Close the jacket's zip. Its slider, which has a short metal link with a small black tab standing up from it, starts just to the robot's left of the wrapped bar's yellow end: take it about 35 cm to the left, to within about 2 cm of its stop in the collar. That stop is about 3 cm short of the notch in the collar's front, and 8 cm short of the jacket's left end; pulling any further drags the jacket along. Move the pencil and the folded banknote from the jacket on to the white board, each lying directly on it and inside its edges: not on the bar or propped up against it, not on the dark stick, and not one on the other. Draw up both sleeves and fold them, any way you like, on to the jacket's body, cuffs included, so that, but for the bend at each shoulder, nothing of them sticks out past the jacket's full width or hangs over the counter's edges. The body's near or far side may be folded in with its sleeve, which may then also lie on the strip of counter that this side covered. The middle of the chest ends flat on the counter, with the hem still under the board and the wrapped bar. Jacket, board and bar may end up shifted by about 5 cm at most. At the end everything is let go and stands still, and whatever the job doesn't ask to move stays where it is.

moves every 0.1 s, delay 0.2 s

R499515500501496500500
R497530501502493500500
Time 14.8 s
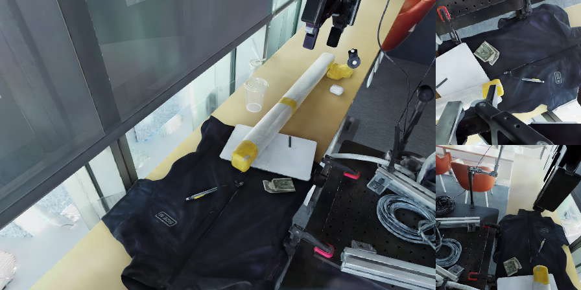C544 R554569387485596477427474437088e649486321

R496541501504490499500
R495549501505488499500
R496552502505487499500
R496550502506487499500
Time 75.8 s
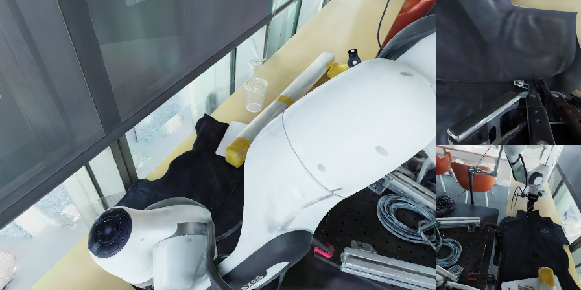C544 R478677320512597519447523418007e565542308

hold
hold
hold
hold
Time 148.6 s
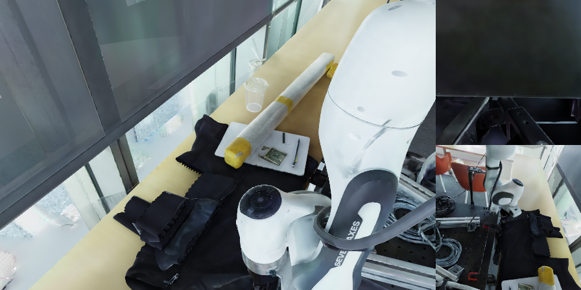C544 R533688317515599494450502414055e574521325

R477441502483500481490
R472446506483500481490
R468452509482501481490
R463460512483501481490
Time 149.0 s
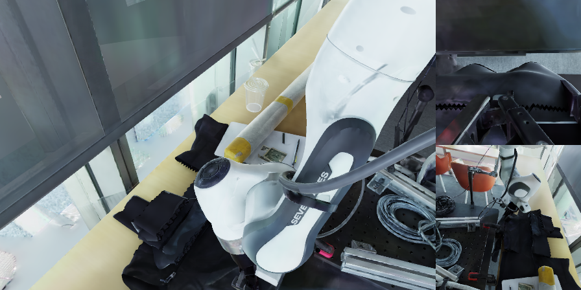C544 R530673318535592484449504414054e577518331

R460468514482501481490
R456478517484501484490
R454485519485502486490
R451494522488502491490
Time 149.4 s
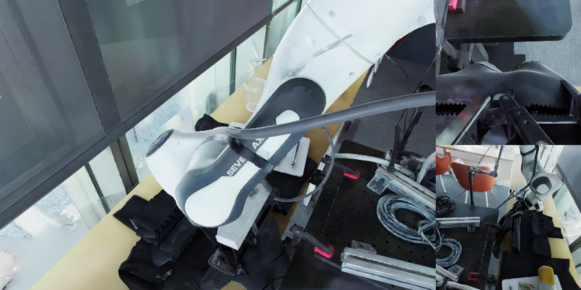C544 R522661323552581474449505414053e574524336

R449501524490502495490
R448510525493502500490
R451516524495501503490
R461517518495501504490
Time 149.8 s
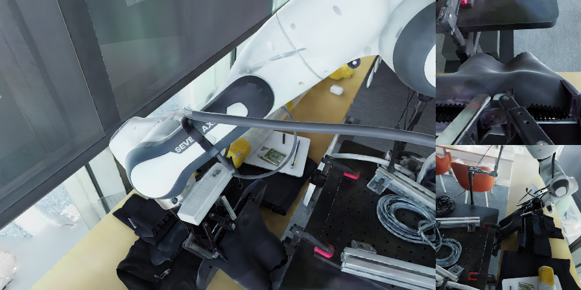C544 R510656329560574469449505414053e567538340

R468519514497500505490
R474518511497500506490
R475519511499500508490
R475519511499499509490
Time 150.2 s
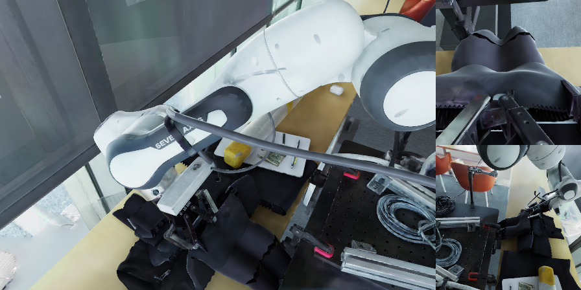C544 R501659334558575468447505415053e564550341

R476519511500499509490
R478518510500499509490
R478517510500499509490
R478517510499499509490
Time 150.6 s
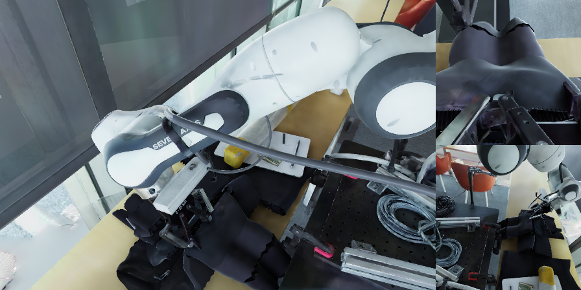C544 R498660336557576469447505416054e563553341

R477516510499499509490
R477516511499499509490
R477515511499499509490
R479514510499499508490
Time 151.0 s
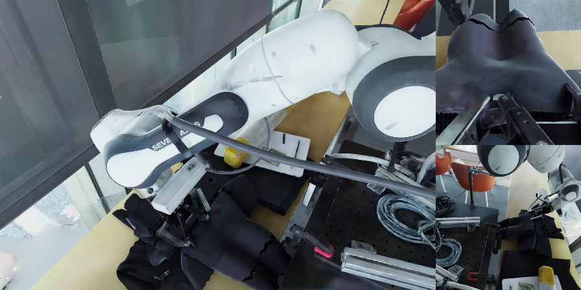C544 R496662337555578470446505416054e563554341

R481513508499499508490
R483512507499499507490
R484512507499499507490
R484511506498499507490
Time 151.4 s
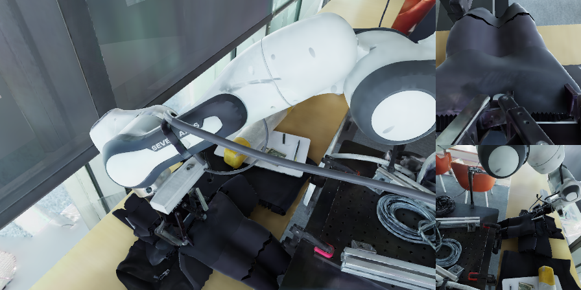C544 R494662338553579470446505416054e563555341

R484511506498499507490
R487510505498499506490
R488509504498498505490
R491507502497499504490
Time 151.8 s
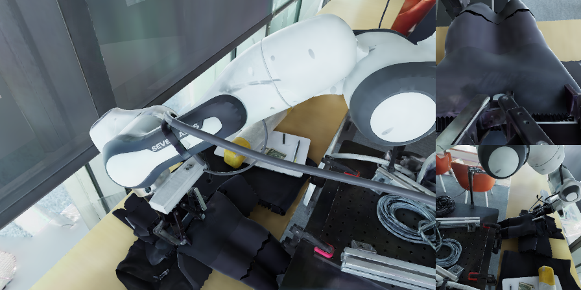C544 R493663339552580471446504416054e563556341

R493505501497499504490
R494505500498499503490
R495504500498499503490
R495504500498499503490
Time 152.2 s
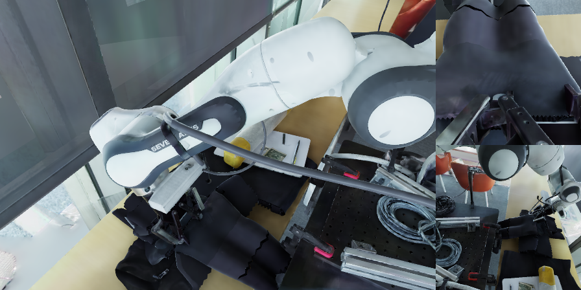C544 R492664340551581471446503416054e563557341

R495504499498499503490
R495504499498499503490
R495504499498499503490
R495504499498500502490
R495504499498500502490
R496504499498500502490
R496504499498500502490
R497504499
R497504499
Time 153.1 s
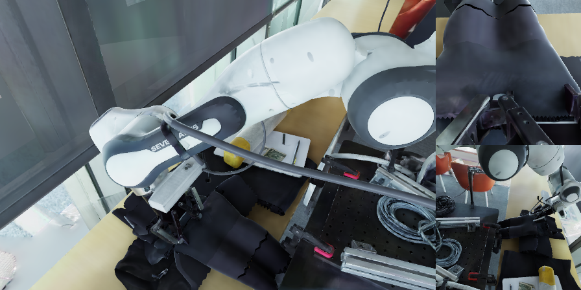C544 R491664340550581471447503415054e563557341

R497504498
R497504498
R497504498
R497504498
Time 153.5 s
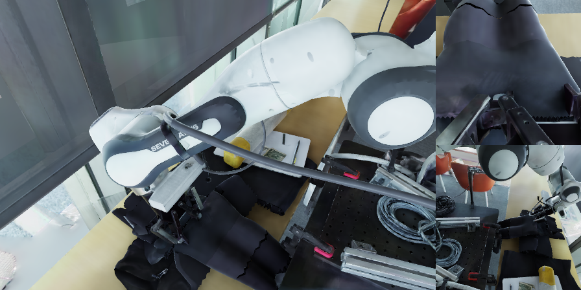C544 R491664340550582471447502415054e563557341

R497504498
R498504498498501501514
R498504498498501501514
R498504498499501501514
R499504499499501501509
R503500496
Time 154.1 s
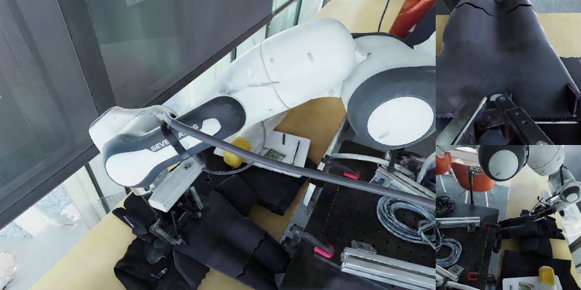C544 R490665340549582471447501415063e563558341

R506494495498501497500
R505492495498501498500
R505492495498501498500
R505492495498501498500
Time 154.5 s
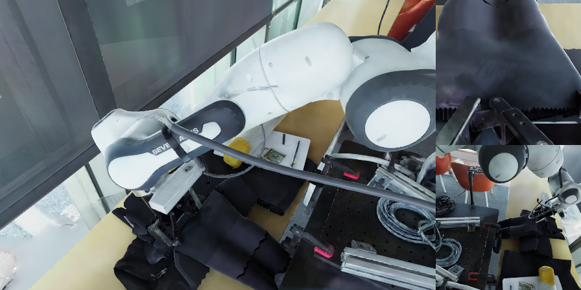C544 R489667341547583471447500415067e563559341

R505493496
R505493497
R503494498
R502495498
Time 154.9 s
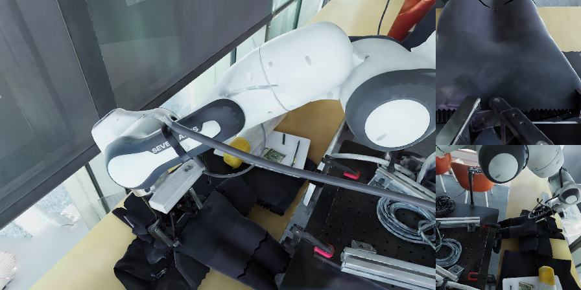C544 R490667340548582470447500415067e563559342

R502497499
R501499499
hold
hold
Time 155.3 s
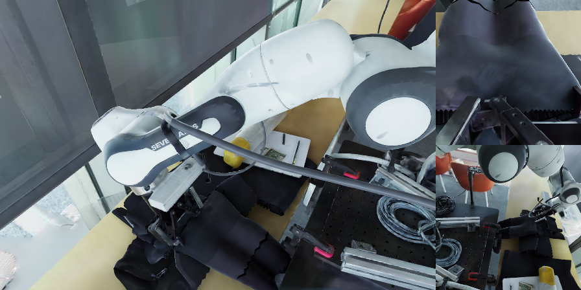C544 R490665340548582469447499415067e563558342

hold
hold
hold
hold
hold
